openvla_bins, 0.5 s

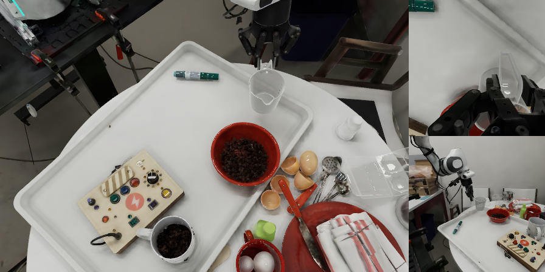R 146 -171 658, 9 63 78, 99 -1 -10, 27. Camera 659, -1 -46 -89

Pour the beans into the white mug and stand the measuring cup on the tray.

131 135 151 119 119 127 0
